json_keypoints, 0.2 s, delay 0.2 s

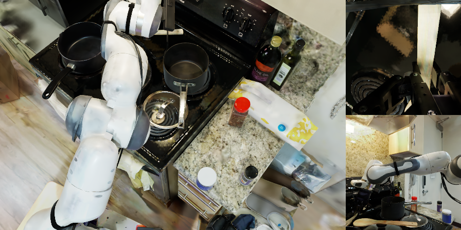R 821 194 54, 22 23 -95, -88 -37 -30, 21. Camera 77 -267 1003, 40 19 -89, 40 -92 -1
{"arm": {"points": [794.2, 166.8, 168.2, 839.2, 201.7, 60.6, 803.0, 186.5, 48.4]}}

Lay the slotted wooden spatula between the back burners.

{"arm": {"points": [802.7, 167.6, 145.8, 839.0, 209.8, 39.0, 822.5, 200.7, 31.8]}}
